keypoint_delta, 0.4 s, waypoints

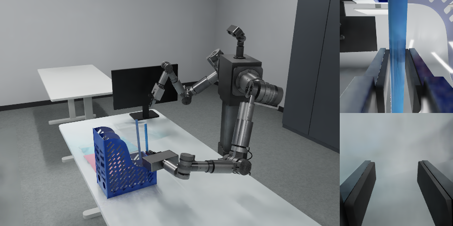R -134 734 2159, -42 90 -10, -20 1 98, 31. L -105 735 1432, -54 7 84, -84 0 -54, 11. Camera 913, 0 34 94, 100 0 0

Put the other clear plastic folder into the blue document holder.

R499499501500500496498500504 L500500500488499493512500508
